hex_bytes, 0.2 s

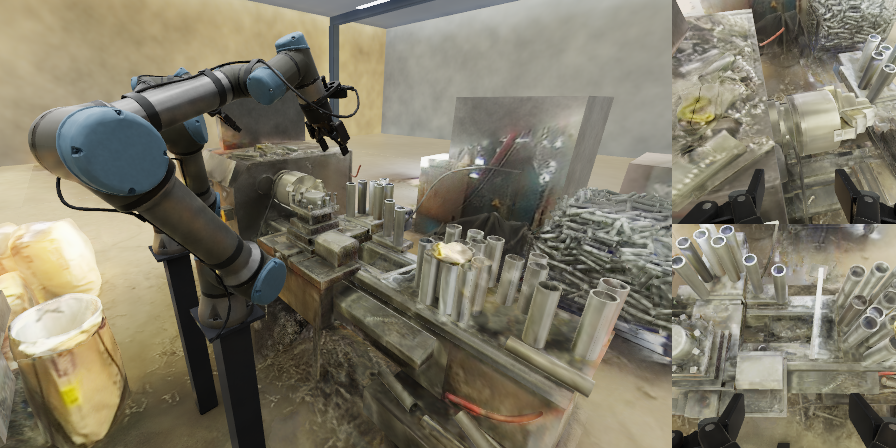R 0 144 946, 37 87 33, 65 1 -76, 88. L -461 127 1523, 61 71 34, 48 0 -88, 64. Camera 1496, 0 37 93, 100 0 0

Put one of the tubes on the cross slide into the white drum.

8008008008008008000008A684E81D7A480485145A
